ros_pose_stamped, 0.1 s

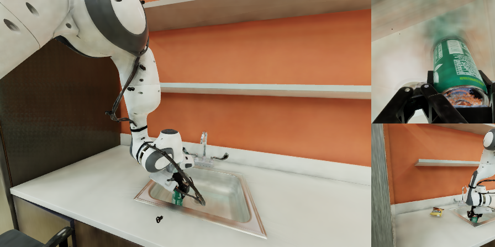R 534 -160 -50, 23 -7 -97, 32 95 1, 58. Camera 23 -326 394, 95 27 -16, 29 -96 5
pose: {position: {x: 0.5338, y: -0.1603, z: -0.0500}, orientation: {x: 0.163, y: 0.979, z: -0.017, w: 0.118}}
gripper: {position: 0.0583}

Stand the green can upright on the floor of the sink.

pose: {position: {x: 0.5341, y: -0.1602, z: -0.0508}, orientation: {x: 0.162, y: 0.979, z: -0.017, w: 0.119}}
gripper: {position: 0.0257}
